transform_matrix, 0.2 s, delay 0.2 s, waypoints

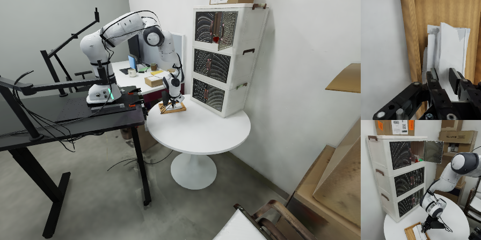R 489 113 44, 8 47 -88, 15 87 48, 23. Camera 124 -1101 755, 28 78 -56, 94 -34 0
matrix: -0.986 0.145 0.077 0.489 0.164 0.867 0.471 0.113 0.002 0.477 -0.879 0.044; gripper: 0.023

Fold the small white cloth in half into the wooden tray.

matrix: -0.987 0.143 0.075 0.488 0.162 0.865 0.475 0.105 0.003 0.481 -0.877 0.064; gripper: 0.028
